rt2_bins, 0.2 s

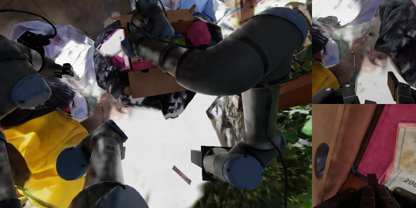R 649 167 517, 12 39 -91, -79 -52 -33, 0. L 351 400 659, 26 5 -97, 20 -98 1, 46. Camera 83 -10 1201, 27 3 -96, 4 -100 -2

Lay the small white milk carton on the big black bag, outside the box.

0 114 124 130 124 135 130 255 128 128 128 128 128 128 121
